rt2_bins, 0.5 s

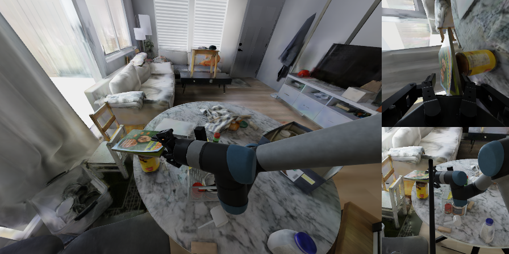R 722 305 194, 87 32 -38, -38 -6 -92, 48. Camera 436 405 517, 59 -50 -63, -61 -79 5

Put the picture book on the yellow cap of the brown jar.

0 118 125 127 128 129 128 0
